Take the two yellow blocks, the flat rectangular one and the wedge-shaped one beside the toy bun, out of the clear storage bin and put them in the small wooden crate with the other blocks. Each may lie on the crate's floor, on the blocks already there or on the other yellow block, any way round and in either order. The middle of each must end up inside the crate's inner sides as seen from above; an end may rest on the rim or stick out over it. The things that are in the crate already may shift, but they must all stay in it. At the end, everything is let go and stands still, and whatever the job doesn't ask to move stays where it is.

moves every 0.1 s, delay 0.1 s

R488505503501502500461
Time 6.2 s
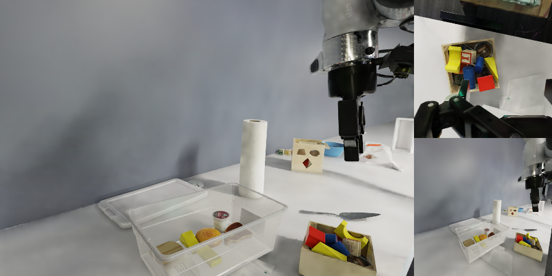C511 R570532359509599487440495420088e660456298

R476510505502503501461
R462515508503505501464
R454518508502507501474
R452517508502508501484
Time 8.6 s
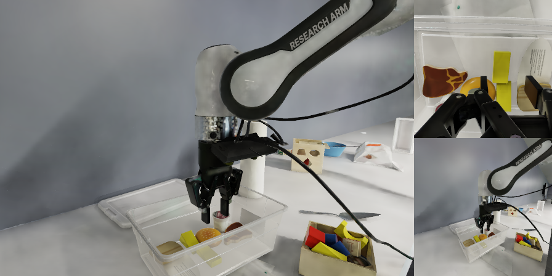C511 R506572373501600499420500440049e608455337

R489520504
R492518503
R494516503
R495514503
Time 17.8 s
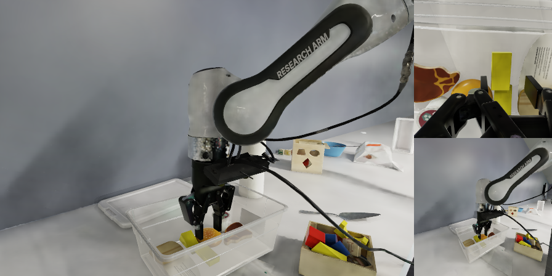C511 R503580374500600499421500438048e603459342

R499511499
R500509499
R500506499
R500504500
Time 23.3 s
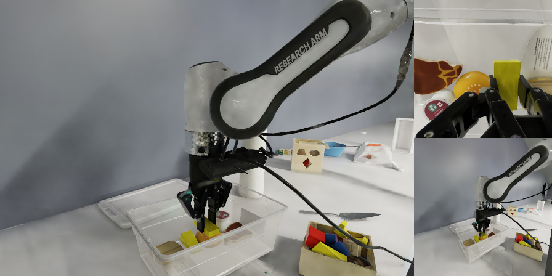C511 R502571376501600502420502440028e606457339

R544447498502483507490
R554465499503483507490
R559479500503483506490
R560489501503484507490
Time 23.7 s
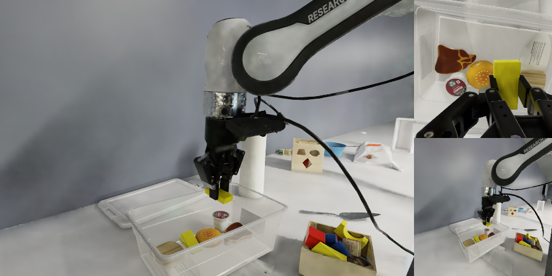C511 R512556377496600505430501428028e619451329

R559495502504484508490
R558499502504484509490
R559500502505484509490
R558500502505484509490
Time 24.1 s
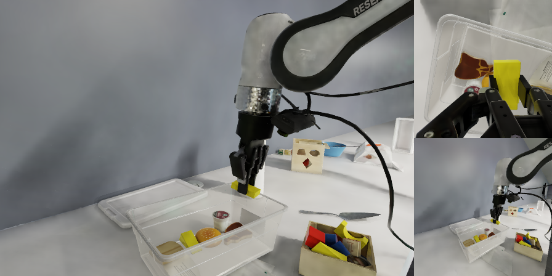C511 R527555379491599507441500419028e631449320

R557499502505484510490
R556499501504487509490
R555499500503490508490
R554499499503492507490
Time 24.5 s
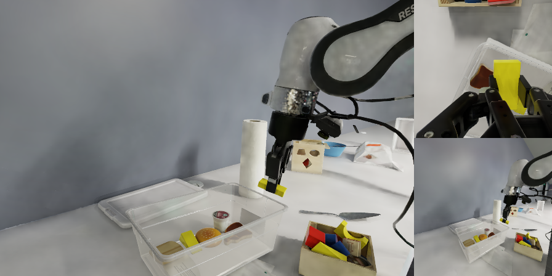C511 R543555382486599509451500413028e644450311

R552502499502494506490
R551505500502495506490
R548507500502496505490
R538506500502497504490
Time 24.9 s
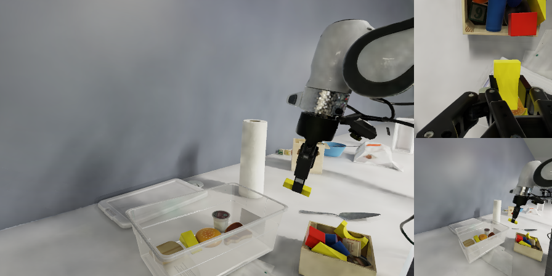C511 R557556383483598508454499411028e654453305

R530510501502498503490
R524513501502498503490
R520516502503497503490
R517516504503497503490
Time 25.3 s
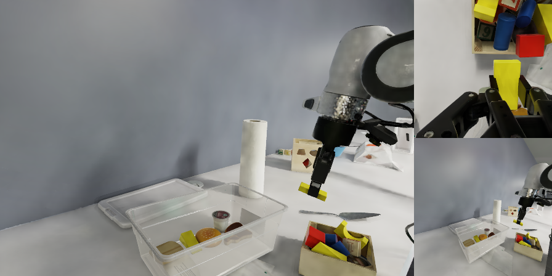C511 R564558382482598508453499412028e658455301

R514514504503497503490
R513511504503498502490
R512509505503498502490
R511509505503498502490
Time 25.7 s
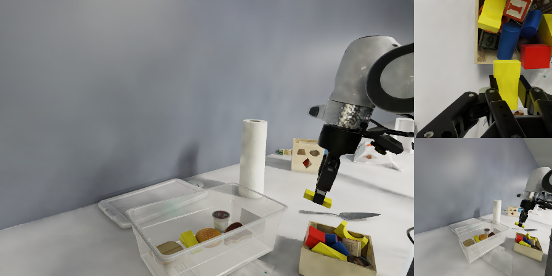C511 R567562382482598507454498411028e659455301

R511509506504498503490
R511508506504498503490
R509506505504498502490
R508503505503497502490
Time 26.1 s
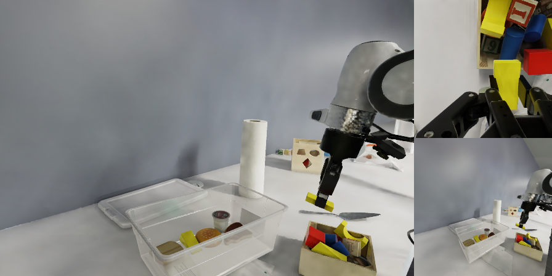C511 R568564382482598507453498412028e659455301

R507501505503497502490
R506501505503498502490
R506501505503498502490
R505501504503498502490
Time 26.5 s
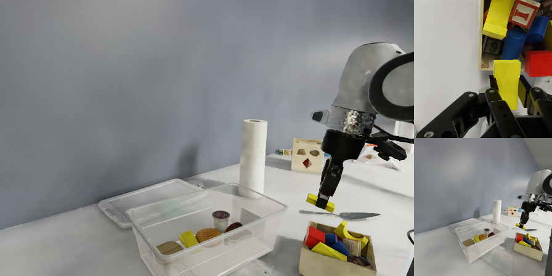C511 R569565383481598508454499411028e659455300

R504501502502499502490
hold
hold
hold
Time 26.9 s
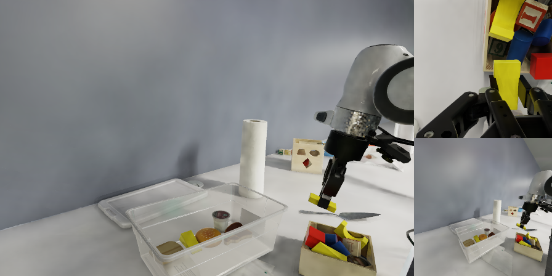C511 R570565384480597510456500410028e660456299

R498499499
R498500499
R498500499
R498500499
R498500499
hold
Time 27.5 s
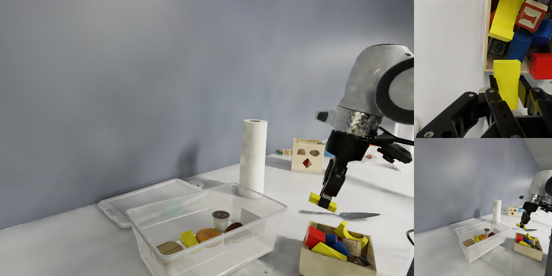C511 R570565384479597510455500410028e660456299

hold
R499511499
R499520499
R499521499
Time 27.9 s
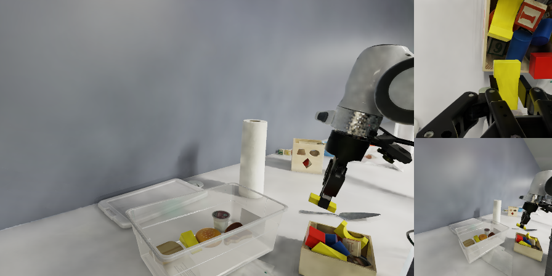C511 R570566384479597510455500411028e660456299

R499523498
R498522499
R497520499
R497518499
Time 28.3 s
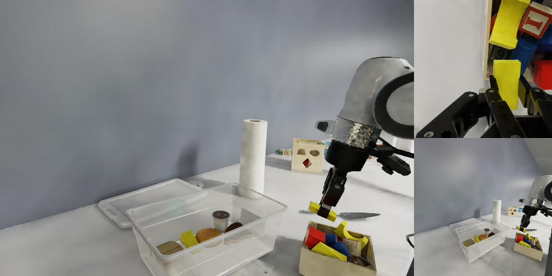C511 R571571384479597510455500411028e657455301

R497516498
R497514498
R497514498
R497513498
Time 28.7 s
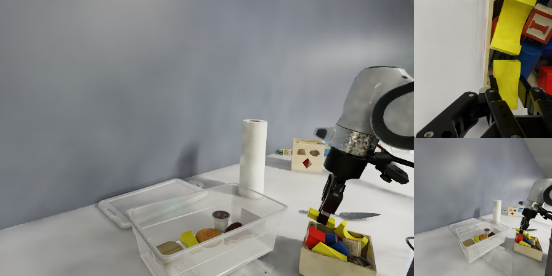C511 R571575384479597510455500411028e655453304

R497512498
R498509499
R498506499
R498504499
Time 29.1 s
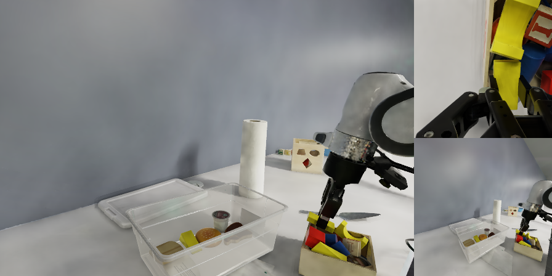C511 R571578384480597510455500411028e653452306

R498503499
R498503499
R498502499
R498502499
